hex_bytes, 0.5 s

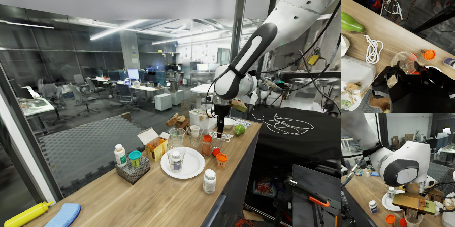R 244 372 625, 1 100 -2, -30 -2 -95, 48. Camera 488, -2 37 93, 100 4 0

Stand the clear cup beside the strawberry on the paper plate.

7FF8058CC7FE7F780B4B6
